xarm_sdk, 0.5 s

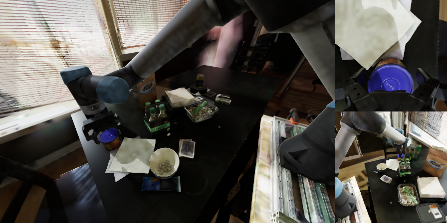R 670 332 83, -1 1 -100, 26 97 0, 85. Camera 248 432 463, 50 -63 -59, -80 -60 -4
arm.set_servo_cartesian([670.4, 332.3, 82.7, 179.8, -0.4, 164.9])
arm.set_gripper_position(848)

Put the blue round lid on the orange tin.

arm.set_servo_cartesian([648.4, 338.3, 191.0, 179.8, -0.4, 164.9])
arm.set_gripper_position(850)
